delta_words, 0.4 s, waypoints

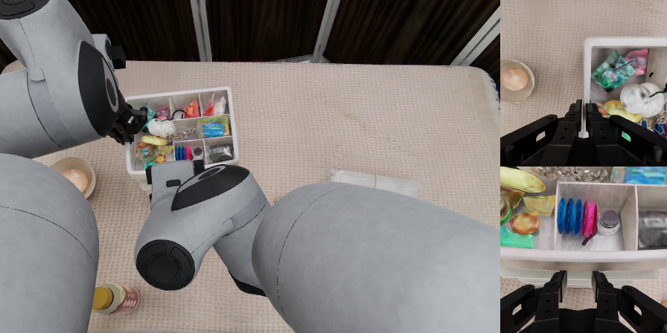R -121 691 230, -7 82 57, 99 0 13, 30. L -237 609 299, 1 100 1, 99 -1 12, 5. Camera 841, 0 93 36, 100 0 0

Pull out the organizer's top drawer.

R left 2 away 2 tipaway 0 close 1 L right 0 close 5
